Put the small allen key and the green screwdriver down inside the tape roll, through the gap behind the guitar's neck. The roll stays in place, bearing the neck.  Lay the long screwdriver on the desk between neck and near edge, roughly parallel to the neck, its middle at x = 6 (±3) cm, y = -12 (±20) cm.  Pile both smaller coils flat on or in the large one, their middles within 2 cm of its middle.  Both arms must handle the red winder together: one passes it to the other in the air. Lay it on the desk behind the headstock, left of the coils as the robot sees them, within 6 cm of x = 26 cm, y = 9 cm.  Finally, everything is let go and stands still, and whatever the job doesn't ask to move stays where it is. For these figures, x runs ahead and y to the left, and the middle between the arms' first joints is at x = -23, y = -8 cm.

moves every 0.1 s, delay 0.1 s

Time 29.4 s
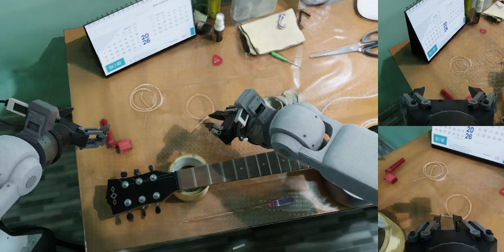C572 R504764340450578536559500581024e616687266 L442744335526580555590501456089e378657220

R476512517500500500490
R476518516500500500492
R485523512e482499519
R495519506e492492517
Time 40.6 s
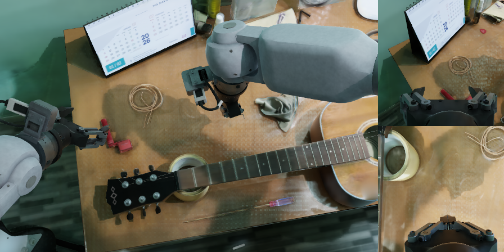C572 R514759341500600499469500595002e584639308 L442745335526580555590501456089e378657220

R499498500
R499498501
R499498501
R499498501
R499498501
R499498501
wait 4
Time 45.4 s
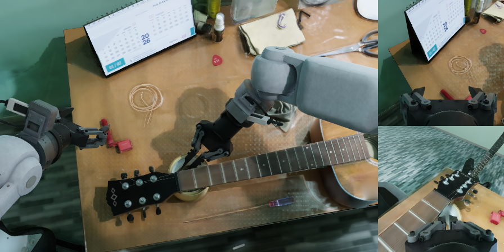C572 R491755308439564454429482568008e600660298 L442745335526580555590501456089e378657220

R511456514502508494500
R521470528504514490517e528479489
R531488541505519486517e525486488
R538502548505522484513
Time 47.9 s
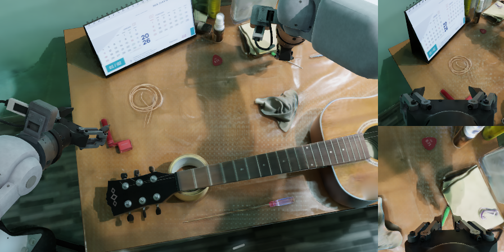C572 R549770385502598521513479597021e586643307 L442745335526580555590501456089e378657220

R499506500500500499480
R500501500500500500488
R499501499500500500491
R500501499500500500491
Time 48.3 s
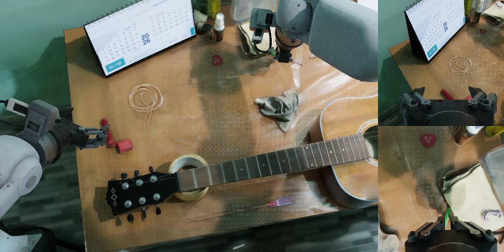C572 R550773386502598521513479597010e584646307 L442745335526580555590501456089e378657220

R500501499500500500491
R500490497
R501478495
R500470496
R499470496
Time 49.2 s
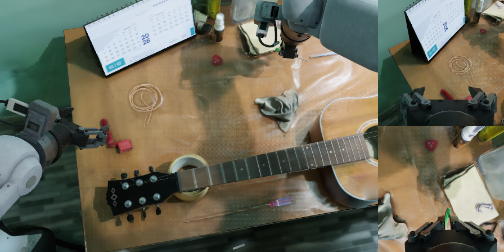C572 R551763383502598521513479597010e590636307 L442745335526580555590501456089e378657220

R498499501
R498499501
hold
hold
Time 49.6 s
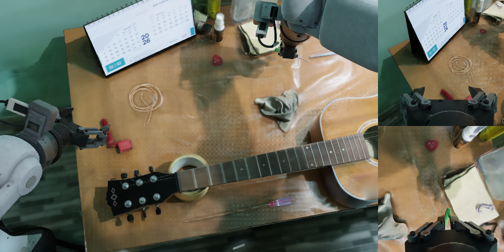C572 R550763383502598521513479597010e590636307 L442745335526580555590501456089e378657220

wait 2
R487490487497496505491
R475481474495492510491
R467472464493489515491
R460469457492487518491
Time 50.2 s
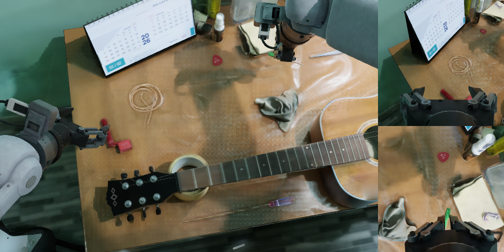C572 R545759378495598518509483598010e593633306 L442745335526580555590501456089e378657220

R458466455492487518491
R457466454491487518491
R456468454491487519491
R458470455492487518491e519507490
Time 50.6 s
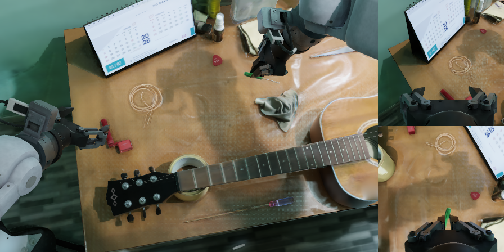C572 R526744357464593499490497599010e604627301 L442745335526580555590501456089e378657220

R457477452492487518491e515515492
R454482450491487519491
R455489448491487518491
R455493450491487518491
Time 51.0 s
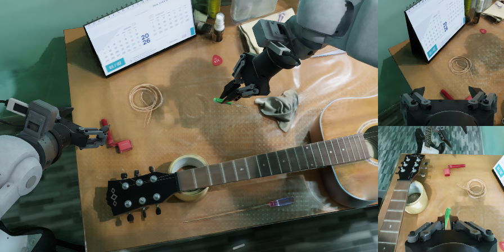C572 R511735340445582482473503596010e608631299 L442745335526580555590501456089e378657220

R454496447491487518491e493534502
R454497448491487518491e490538502
R460496455492489516491
R465497462493491513491
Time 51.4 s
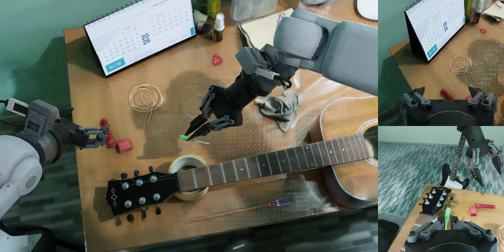C572 R491732316431559459452505588010e605643300 L442745335526580555590501456089e378657220

R482499481497495507492
R495501494
R501500502
hold
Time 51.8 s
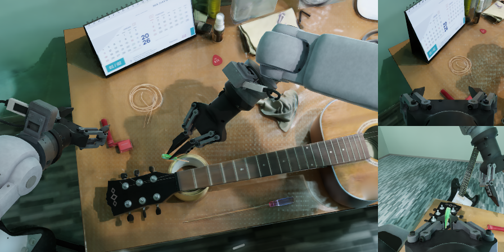C572 R484731309429551452446504584010e601649301 L442745335526580555590501456089e378657220

hold
R504513501
R508525501
R510533499
R509534499
R508532499
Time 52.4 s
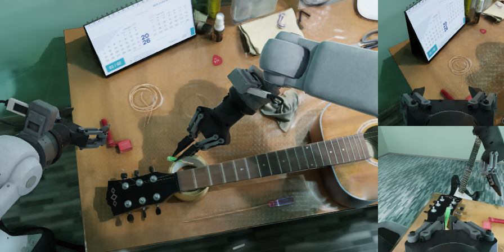C572 R487740309429551452446503584010e600653300 L442745335526580555590501456089e378657220

R507529499e497521495
R506522500e498518495
R503515500
R502511500
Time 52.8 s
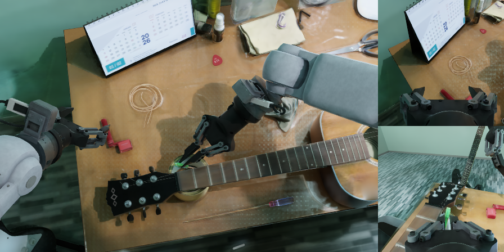C572 R490751309429551452446504584010e598660299 L442745335526580555590501456089e378657220

R502511499
R501507499499500500514
R500504498499500500508
R500501499500500500505
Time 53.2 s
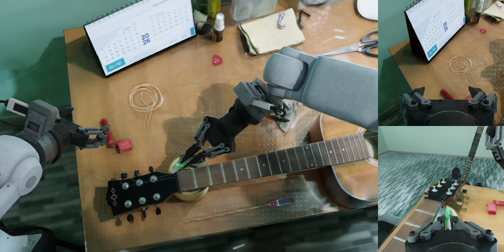C572 R490754309429551452446504584011e597661299 L442745335526580555590501456089e378657220

hold
hold
hold
hold
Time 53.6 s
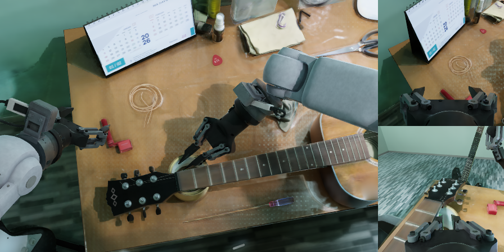C572 R490754309429551452446504584018e598661299 L442745335526580555590501456089e378657220

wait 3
R508490505
R515480510
R522476523505496495500
R525477530510491491500
R525479535513487488540
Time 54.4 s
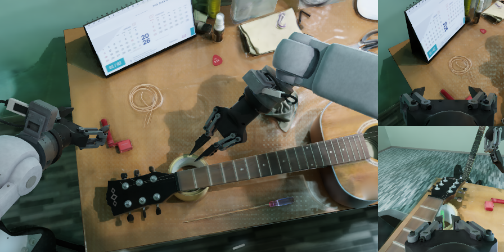C572 R497747314434557451443503582018e600655299 L442745335526580555590501456089e378657220

R526484536515486486540
R521486533513488488540
R518487528511490490540
R510494515506494494532
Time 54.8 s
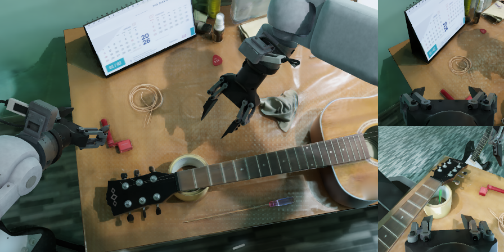C572 R507741327454576454429500571064e596644304 L442745335526580555590501456089e378657220

R502497505502498499520
R501501499500500500507
hold
hold
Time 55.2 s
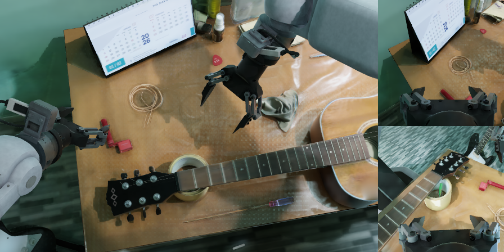C572 R509740330457579455427499568090e594641305 L442745335526580555590501456089e378657220

hold
hold
hold
hold
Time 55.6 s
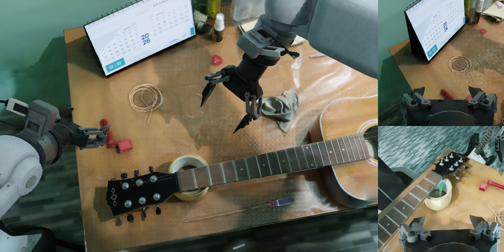C572 R509740330458579455427499568090e594641305 L442745335526580555590501456089e378657220

hold
hold
hold
hold
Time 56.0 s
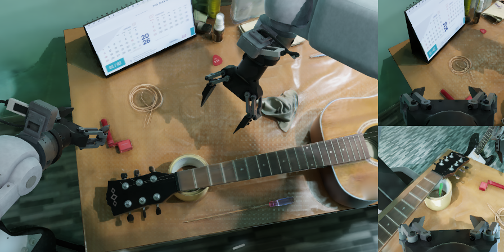C572 R509740330458579455427500568090e594641305 L442745335526580555590501456089e378657220

hold
hold
hold
hold
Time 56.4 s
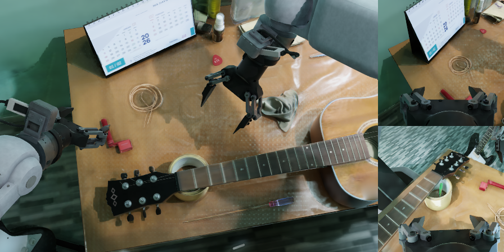C572 R509740330458579455427500568090e594641305 L442745335526580555590501456089e378657220

done
